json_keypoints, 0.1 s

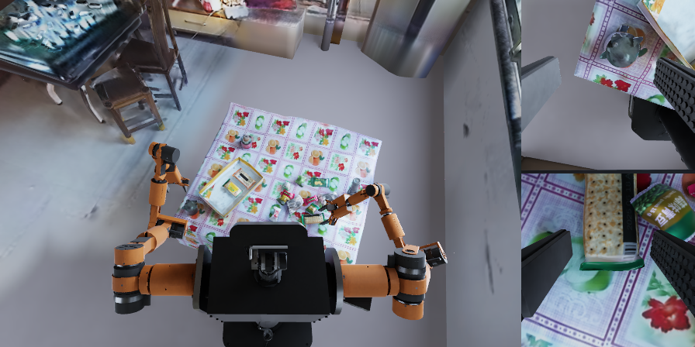R 393 -265 32, -2 50 -87, 100 3 0, 62. L 453 408 209, -2 1 -100, 1 -100 -1, 72. Camera -143 2 1418, 49 2 -87, 1 -100 -2
{"right": {"points": [395.9, -324.7, 135.5, 352.6, -266.1, 31.8, 434.3, -263.4, 31.4]}, "left": {"points": [455.6, 407.3, 329.3, 453.7, 362.2, 209.0, 452.6, 454.2, 209.7]}}

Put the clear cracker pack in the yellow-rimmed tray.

{"right": {"points": [395.2, -322.8, 129.6, 356.0, -264.6, 25.0, 432.2, -262.6, 25.3]}}
